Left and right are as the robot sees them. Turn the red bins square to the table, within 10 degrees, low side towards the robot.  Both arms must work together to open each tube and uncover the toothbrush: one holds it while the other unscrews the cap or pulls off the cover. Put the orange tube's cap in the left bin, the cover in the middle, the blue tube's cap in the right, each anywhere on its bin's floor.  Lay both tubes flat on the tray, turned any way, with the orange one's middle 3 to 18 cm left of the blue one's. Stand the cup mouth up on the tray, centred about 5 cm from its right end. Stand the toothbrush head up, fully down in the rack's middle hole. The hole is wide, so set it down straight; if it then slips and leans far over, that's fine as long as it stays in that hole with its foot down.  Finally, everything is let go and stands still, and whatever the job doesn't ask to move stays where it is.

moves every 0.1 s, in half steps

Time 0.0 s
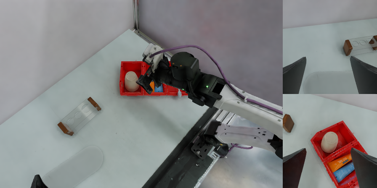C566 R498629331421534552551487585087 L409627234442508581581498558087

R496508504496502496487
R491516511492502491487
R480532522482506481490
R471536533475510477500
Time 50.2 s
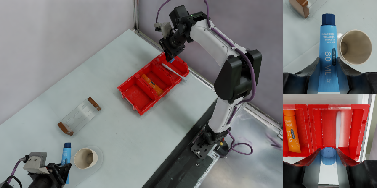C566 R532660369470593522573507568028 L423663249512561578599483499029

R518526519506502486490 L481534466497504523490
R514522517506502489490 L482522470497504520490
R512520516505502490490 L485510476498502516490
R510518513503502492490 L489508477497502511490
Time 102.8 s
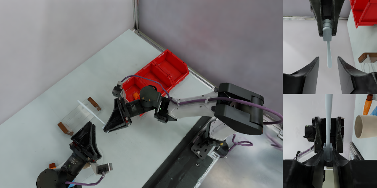C566 R464638276406501465502600499015 L454638280557500582502600499036

hold
hold
hold
hold
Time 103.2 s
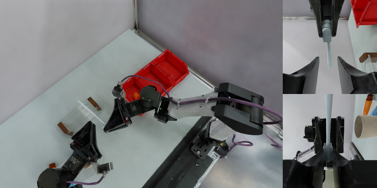C566 R464638276406501465502600499015 L454638281556500583501600500036

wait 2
L503502506497498500500
L507502513496496498500
L514504523494496497500
L516504532493494496500
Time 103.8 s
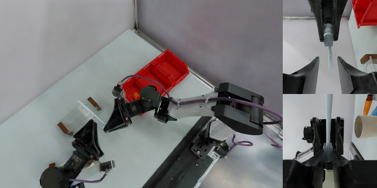C566 R464638276406501465502600499015 L456637283555500583500600500036

L515508536493494496500
L515510536493494496500
L508510529493496496500
L505508523493496496500
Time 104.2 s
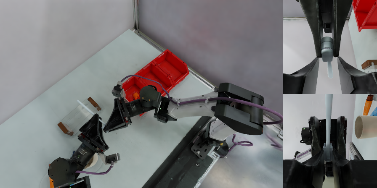C566 R464638276406501465502600499015 L459638288554500584500600499036

L498506513494496497500
L498506507494498497500
L497508503494498497500
L499508501494500497500
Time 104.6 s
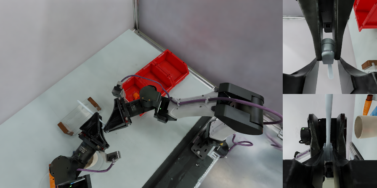C566 R464638276406501465502600499015 L459638289553501585500600499036

L499506501494500497464
L499506501494500497464
L500504500497500497477
L500502500497500497492
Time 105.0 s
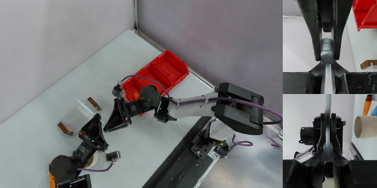C566 R464639276406502465502600499015 L459638289553502585501600497008

L500502500499500499492
L500502500499500499492
R506496495
R510496490
R525496479
R539496471
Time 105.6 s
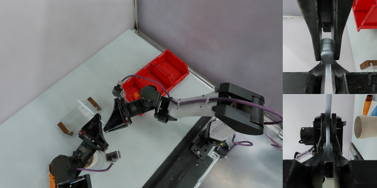C566 R465638276406502466502600499015 L460638289554502584502600497008

R558496456
R567498445 L493502498
R583498457 L484502501
R592500481501494499490 L482502501500494500492
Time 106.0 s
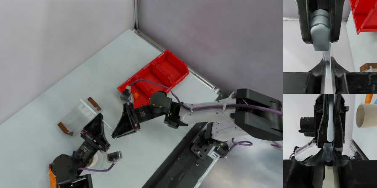C566 R472637271406501466502600499015 L461638289555502583502600497008

R575508503 L490500498
R560528534509500483490
R549548552516498468490 L504498499
R542558551515498464490 L506498497
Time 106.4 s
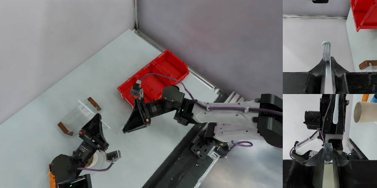C566 R482635277405505469503600506015 L459639289553502585502600496008

R541554555521494461490 L493492496502500496492
R540554553525490457490 L479486492502496493492
R533552543519492462490 L479486492502496493492
R538554549521492458490 L475484494503490483492
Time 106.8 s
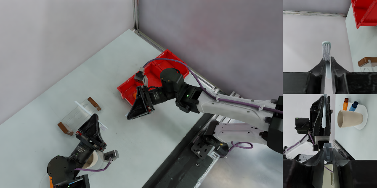C566 R485637287406520472515597518015 L456639289551502586505600495008

R544566546521490455490 L479480495505484473492
R538558541515492461490 L483482497505486476492
R541562549518494458490 L482492498504480469492
R545568548517492454490 L482504498500476462492
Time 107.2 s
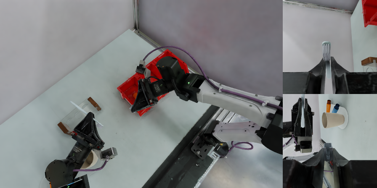C566 R489641296411539475530590532015 L453635290544494590517599499008

R538558544514494459490 L486510497498480466492
R541558555518496458490 L487508498500478465492
R548562554521498455490 L493504501502476462492
R541554546517498462490 L499506501502480468492
